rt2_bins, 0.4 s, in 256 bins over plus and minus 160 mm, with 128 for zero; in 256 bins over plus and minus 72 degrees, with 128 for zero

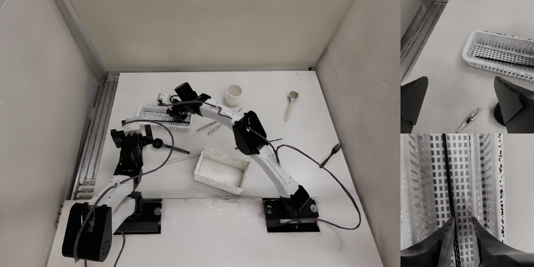R 434 169 35, 21 67 -72, 98 -18 12, 21. L 301 320 135, 96 22 -17, 21 -97 -8, 92. Camera -173 53 951, 49 -1 -87, -2 -100 0

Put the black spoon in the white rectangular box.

0 128 128 128 128 128 128 193 128 128 128 128 128 128 0
